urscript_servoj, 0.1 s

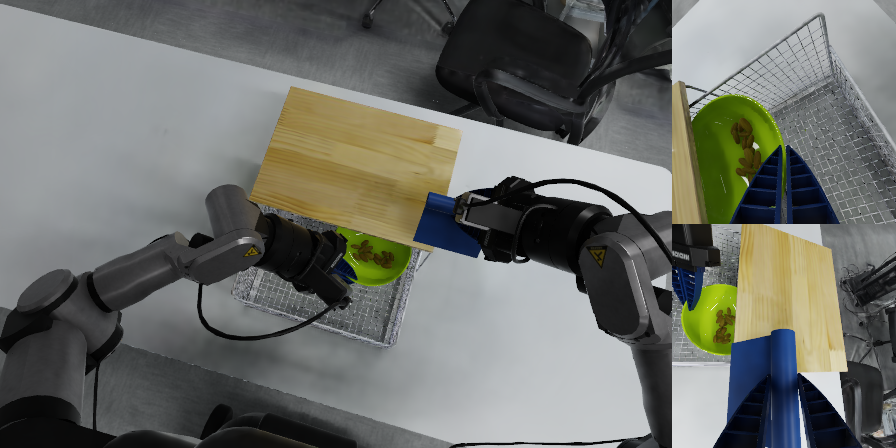R joints -50 -61 24 -93 91 -72 25, 489 -158 315, 31 57 -76, 93 -1 37, 26. L joints -39 38 -38 -100 -109 -65 -14, 364 -8 158, 5 -64 -77, -86 36 -36, 3. Camera 185 -32 1054, 29 8 -95, 27 -96 0
servoj([-0.8781, -1.0620, 0.4162, -1.6278, 1.5796, -1.2487, 0.4321]) # right
rq_move(190) # right
servoj([-0.6726, 0.6669, -0.6643, -1.7369, -1.8955, -1.1301, -0.2476]) # left
rq_move(247) # left

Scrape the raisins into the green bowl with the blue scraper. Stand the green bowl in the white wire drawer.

rq_move(255) # right
servoj([-0.6460, 0.6494, -0.6840, -1.6824, -1.8937, -1.0936, -0.1705]) # left
rq_move(255) # left
